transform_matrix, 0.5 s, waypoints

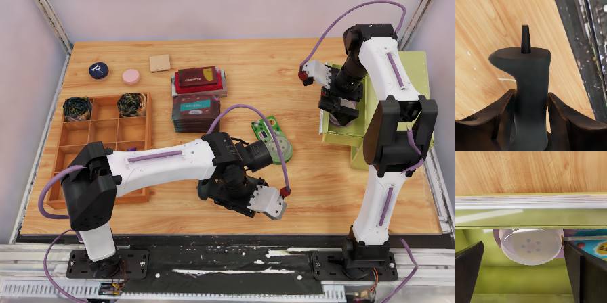R 388 -302 130, 1 20 -98, 98 -20 -3, 87. L 139 -13 88, -11 -23 -97, -90 44 0, 35. Camera -187 -27 936, 48 3 -88, 1 -100 -3
right matrix: 0.201 0.980 0.015 0.388 0.958 -0.199 0.205 -0.302 0.203 -0.027 -0.979 0.130; gripper: 0.087
left matrix: -0.426 -0.898 -0.107 0.139 -0.869 0.439 -0.228 -0.013 0.251 -0.004 -0.968 0.088; gripper: 0.035

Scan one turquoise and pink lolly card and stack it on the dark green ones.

right matrix: 0.194 0.980 0.036 0.396 0.960 -0.197 0.196 -0.303 0.199 -0.003 -0.980 0.128; gripper: 0.088
left matrix: -0.426 -0.898 -0.106 0.139 -0.869 0.439 -0.228 -0.013 0.252 -0.005 -0.968 0.088; gripper: 0.000
